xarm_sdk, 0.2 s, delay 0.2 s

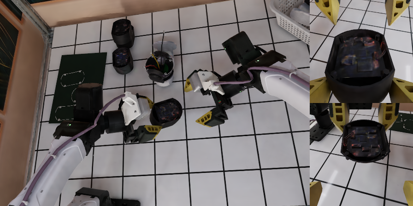R 280 49 143, -32 85 -42, 94 35 -1, 89. L 245 154 140, 30 -81 -50, -94 -35 0, 58. Camera -10 -20 877, 36 22 -91, 8 -98 -20
right.set_servo_cartesian([280.2, 48.6, 142.6, -179.1, -65.0, 109.5])
right.set_gripper_position(814)
left.set_servo_cartesian([244.8, 153.7, 139.8, 179.5, -59.8, -69.4])
left.set_gripper_position(533)

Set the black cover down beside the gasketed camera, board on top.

right.set_servo_cartesian([280.2, 48.6, 142.7, -179.1, -65.0, 109.5])
right.set_gripper_position(818)
left.set_servo_cartesian([242.8, 153.6, 140.7, 180.1, -60.0, -69.8])
left.set_gripper_position(375)
